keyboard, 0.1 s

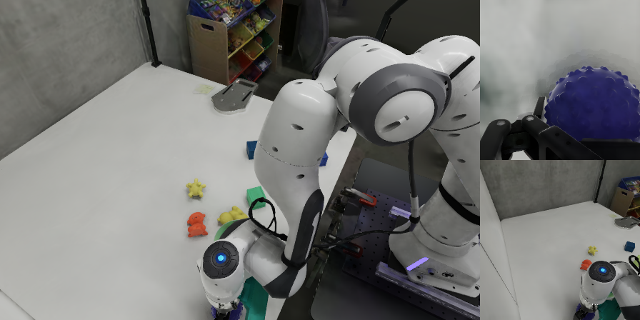R -34 866 227, 1 100 1, -24 2 -97, 88. Camera 892, 0 75 66, 100 0 0

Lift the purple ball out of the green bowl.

> r13 e1
